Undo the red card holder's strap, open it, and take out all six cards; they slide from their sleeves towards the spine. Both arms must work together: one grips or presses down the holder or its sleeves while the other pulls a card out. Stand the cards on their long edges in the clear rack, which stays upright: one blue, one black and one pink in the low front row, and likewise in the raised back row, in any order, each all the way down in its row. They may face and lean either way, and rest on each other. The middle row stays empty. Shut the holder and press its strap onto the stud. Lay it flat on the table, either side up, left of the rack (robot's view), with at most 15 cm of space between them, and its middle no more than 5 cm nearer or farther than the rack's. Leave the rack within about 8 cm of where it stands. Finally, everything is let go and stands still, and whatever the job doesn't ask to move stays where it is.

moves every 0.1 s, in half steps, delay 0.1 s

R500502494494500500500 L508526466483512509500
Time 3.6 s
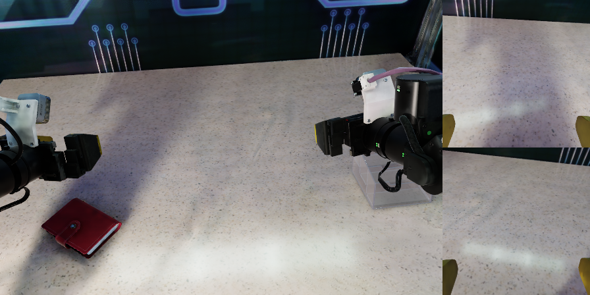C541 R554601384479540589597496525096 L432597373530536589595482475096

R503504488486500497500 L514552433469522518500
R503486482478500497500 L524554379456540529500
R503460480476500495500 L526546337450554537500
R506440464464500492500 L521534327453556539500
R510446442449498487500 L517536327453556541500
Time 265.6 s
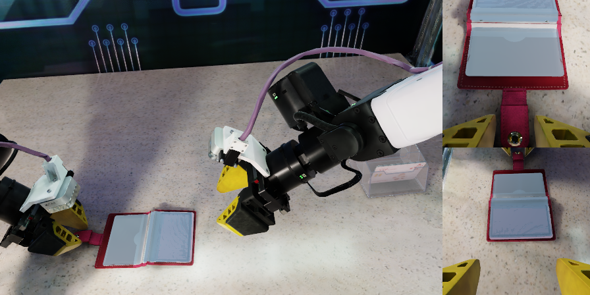C541 R496602336422562499500502600060 L441617337570571499501498400032

L500500504
L500498504
L500498504
L500498504
L500498504
L500498504
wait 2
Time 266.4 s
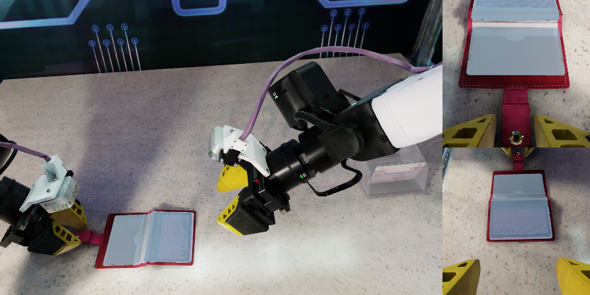C541 R496602336422562499500501600060 L441617337570571499500498400032

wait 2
L500500500500500500494
L500500500500500500494
L500500500500500500488
L500500500500500500488
L500500500500500500488
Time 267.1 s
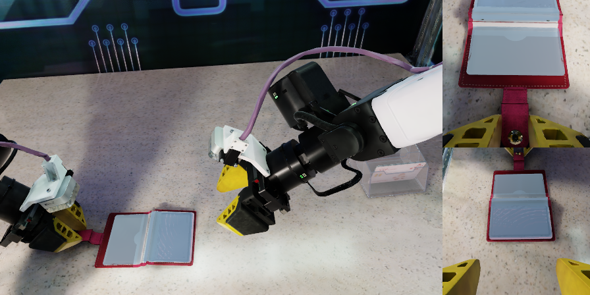C541 R496602336422562499500502600060 L441617338570571499500499400021

L500500500500500500489
L500500500500500500494
L500500500500500500494
L500500500500500500494
L500500500500500500504
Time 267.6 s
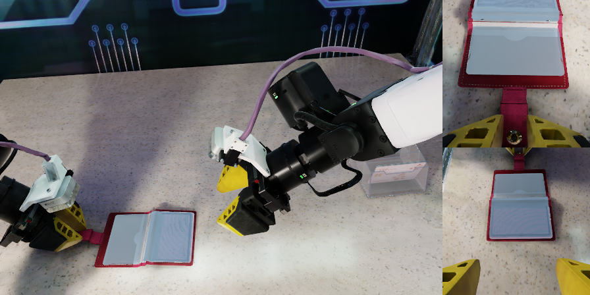C541 R496602336422562499501502600060 L441617338570571499500499400020

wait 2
R492502505504500504500 L502492496500500494500
R481502509505500508500 L506484494501502488500
R473518508505500512500 L504472494499502482500
R467534508503498512500 L506462492498500474500
R474550498498498508500 L504464492495498476500
R482550495494498504500 L505472488493498480500
R486530495496498504500 L507480486491498483500
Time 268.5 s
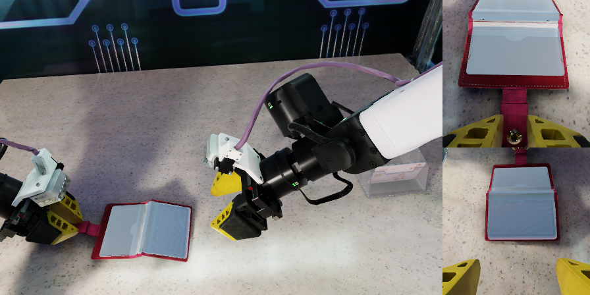C541 R494607337420560500500500600060 L440614339575566502500503400020

R488516499 L509484487491498487500
R488512497 L511486487491498489500
R490512497 L511486487491498489500
R490514495 L509486487491498489500
R492514496 L509486487491498489500
